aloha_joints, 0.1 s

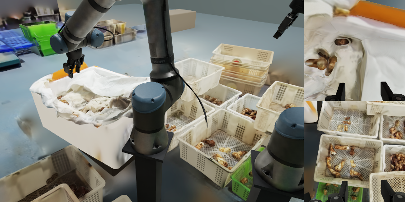R joints -81 -85 -98 -78 107 -59, 499 -206 752, 13 33 -93, 93 -36 0, 50. L joints -11 -100 -119 -34 88 -11, 248 744 532, 11 30 -95, 99 -3 10, 54. Camera -580 16 979, 81 28 -52, 33 -94 0
[-0.195, -1.738, -2.080, -0.595, 1.534, -0.187, 0.62, -1.421, -1.488, -1.702, -1.365, 1.876, -1.037, 0.57]

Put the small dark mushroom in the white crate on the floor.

[-0.073, -1.833, -2.081, -0.457, 1.459, 0.029, 0.62, -1.421, -1.488, -1.702, -1.365, 1.876, -1.037, 0.56]
